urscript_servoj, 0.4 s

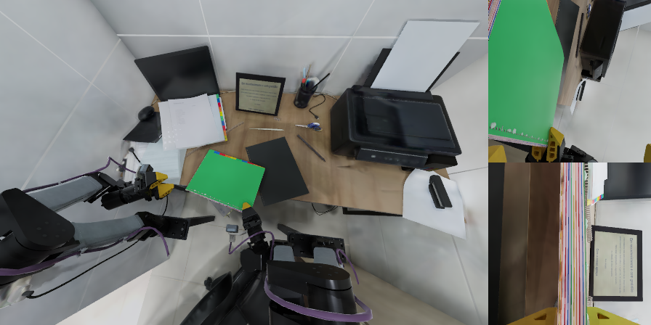R joints 97 114 14 73 66 -60, 118 -27 49, 86 47 -19, 20 3 98, 10. L joints 49 86 30 -82 67 40, 171 275 129, 51 -82 -26, 29 -12 95, 65. Camera 102 -59 628, 33 9 -94, 11 -99 -6
servoj([1.6905, 1.9934, 0.2383, 1.2678, 1.1553, -1.0492]) # right
rq_move(228) # right
servoj([0.8536, 1.4950, 0.5306, -1.4369, 1.1746, 0.6895]) # left
rq_move(77) # left

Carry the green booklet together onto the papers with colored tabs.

servoj([1.6960, 1.5888, 0.3048, 0.6551, 1.1673, -0.9529]) # right
rq_move(255) # right
rq_move(80) # left
